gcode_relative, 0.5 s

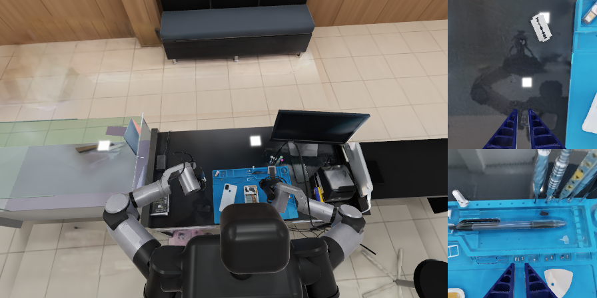R 413 -221 36, 61 0 -79, 0 -100 0, 12. L 360 181 111, 17 1 -98, 1 -100 0, 14. Camera 30 36 1225, 45 -1 -89, -5 -100 -1

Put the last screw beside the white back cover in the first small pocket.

T1 G91 G1 X-24.5 Y-17.7 Z21.0 A-0.1 B0.0 C-0.2 S13.1
T2 G91 G1 X0.0 Y0.0 Z0.0 A0.0 B0.0 C0.0 S13.4
